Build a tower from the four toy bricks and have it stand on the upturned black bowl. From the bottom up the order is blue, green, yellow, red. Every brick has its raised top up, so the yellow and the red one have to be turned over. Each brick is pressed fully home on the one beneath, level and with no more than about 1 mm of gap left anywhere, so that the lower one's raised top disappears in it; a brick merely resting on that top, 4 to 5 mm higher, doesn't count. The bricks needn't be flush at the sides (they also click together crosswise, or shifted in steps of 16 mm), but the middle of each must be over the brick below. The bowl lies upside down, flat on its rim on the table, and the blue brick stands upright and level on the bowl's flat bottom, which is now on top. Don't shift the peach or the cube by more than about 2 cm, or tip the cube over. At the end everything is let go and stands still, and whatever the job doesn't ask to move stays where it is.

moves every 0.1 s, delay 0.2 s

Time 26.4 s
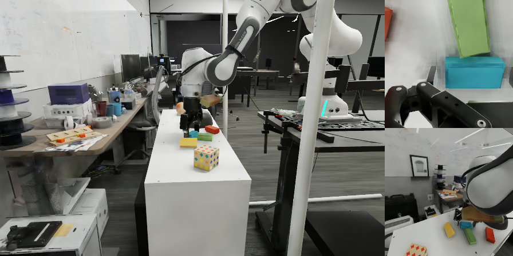C517 R498583472500600501453500412089e590444489

R502499501
R502499501
R502499500
R502499500
R502499500500500500460
R502499500500500500460
R502499500500500500460
R502499500500500500460
R502499500500500500460
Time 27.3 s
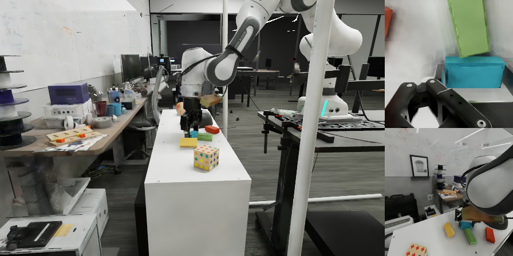C517 R498583472500600501453500412070e590444489

R502499501500500499460
R502499501500500500460
R502499501
R502499501
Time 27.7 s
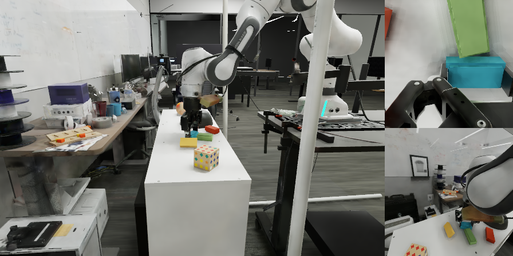C517 R498582472500600501453500412064e590444489

R502499501
R502499501
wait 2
R500484502500501500490
R499469504500503500490
R501465518500510500490
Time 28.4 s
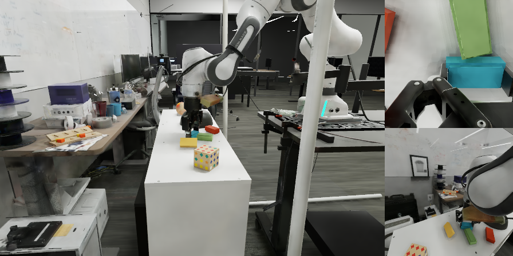C517 R498582473500600501452501412064e590443489

R503467532500518500490
R505478529501516500490
R507485533501519499490
R507487535501522499490
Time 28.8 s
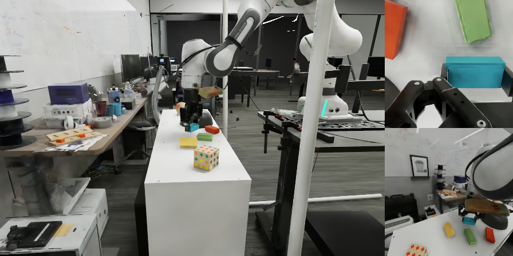C517 R498574478499600500445499417064e593438492

R506487540501525500490
R505484544501527500490
R505482545501528500490
R505481545501528500490
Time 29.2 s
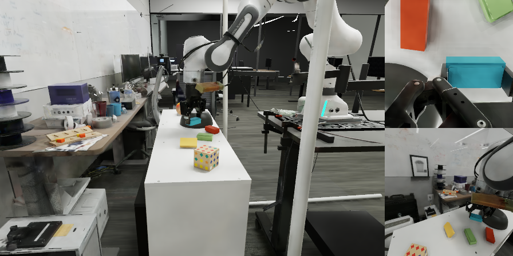C517 R500571489500600500429500430064e595434494

R505481544501528500490
R505481543500528500490
R505481542500528500490
R504481542500528500490
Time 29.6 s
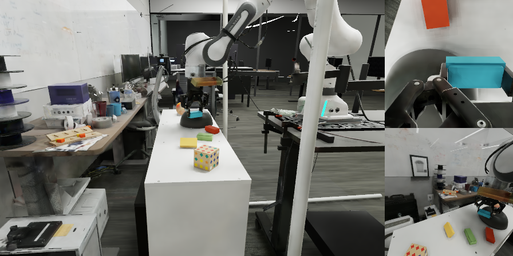C517 R501566504500600501412501452064e597431498

R503482540501526500490
R502484535501523501490
R500486529501520501490
R499489517500514501490
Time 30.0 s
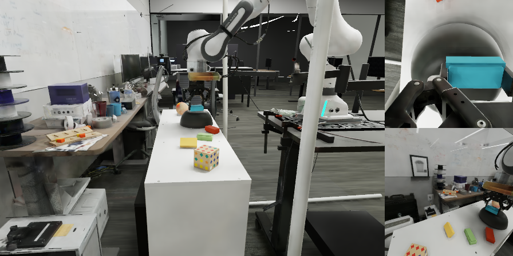C517 R503562518501600501403501477064e598428501

R498497511500511500490
R497502508500509500490
R496506509501508500490
R495506509501507501490
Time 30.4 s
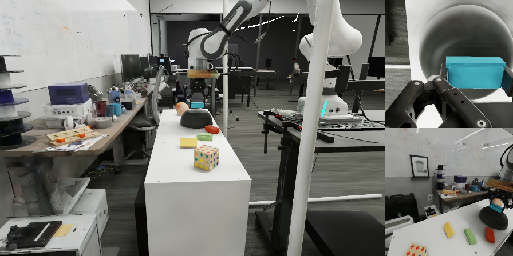C517 R504560524501600501401501490064e599426502

R492508508501505501490
R491509506502503501490
R489511505502502501490
R488512503502501502490
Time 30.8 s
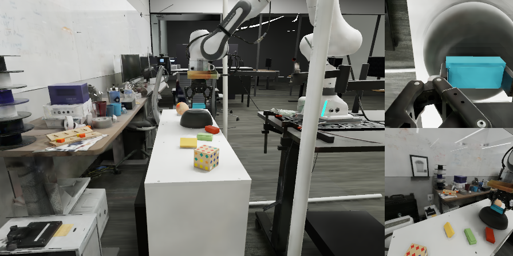C517 R506562525502600499400502496064e599426503

R487511503502501502490
R486509503502501502490
R485506504502501503490
R484504504502501503490
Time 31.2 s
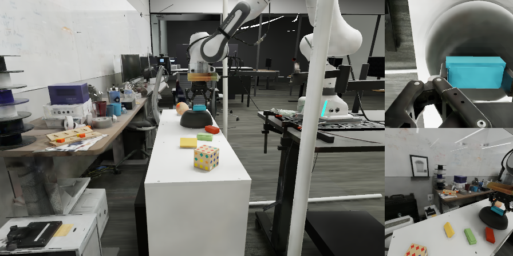C517 R507564525503600499400503497064e598427502

R483503503502500503490
R484502503502500503490
R484502503502500503490
R486503503502500502490
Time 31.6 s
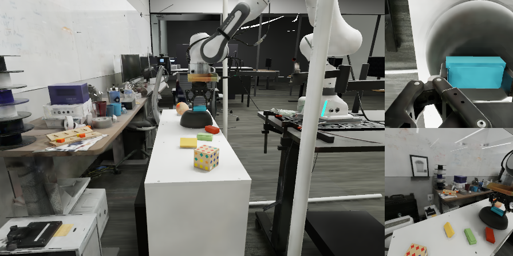C517 R507565526503600499400503497064e597428502

R489503502
R493502501
R497501500
hold
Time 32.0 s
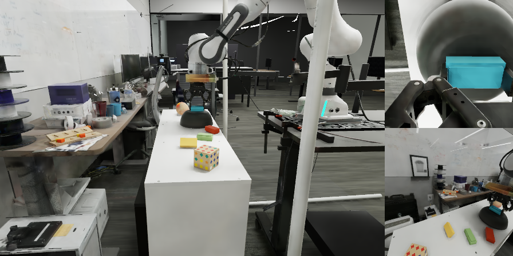C517 R504565526501600500400501497064e596429502

hold
R502499500
R502499500
R502499500
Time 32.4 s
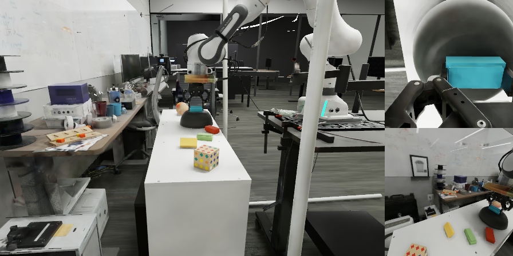C517 R503565526501600501400501497064e596430502

R502499500
R502499500
R502499500
R502499500
R502499500
R502482499500499500525
R502466497500498500525
R505467484500490500525
R509473470500482499517
R514487460500476498508
